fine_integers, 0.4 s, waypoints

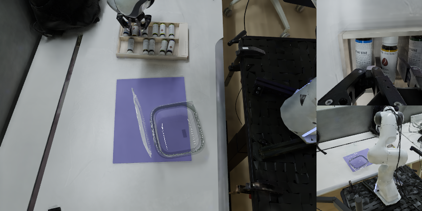R 585 -385 15, 0 0 -100, -100 4 0, 28. Camera 436 378 842, 3 -46 -89, -100 -7 0
58526,-38517,1503,21807,-22592,-34,2769

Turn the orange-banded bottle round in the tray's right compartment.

58885,-38989,1894,21806,-22613,109,2843
